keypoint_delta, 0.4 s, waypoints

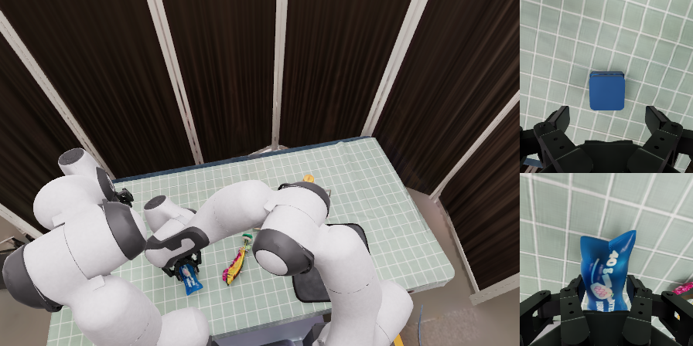R -261 1108 344, 16 92 -35, 90 1 43, 48. L -524 1017 538, 1 100 0, -89 1 -45, 85. Camera 1160, -1 82 57, 100 1 0

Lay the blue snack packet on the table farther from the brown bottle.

R496518497497500499505499503 L500500500496500498505500502
